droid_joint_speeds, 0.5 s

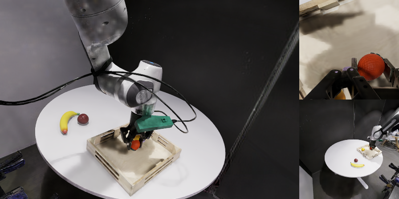R joints -30 41 14 -109 -19 147 -66, 596 -167 77, -2 -1 -100, -90 43 1, 42. Camera 106 -480 578, 77 46 -44, 58 -79 20

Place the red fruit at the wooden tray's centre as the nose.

[0.04, 0.14, -0.02, 0.10, -0.05, 0.04, 0.00, 0.97]
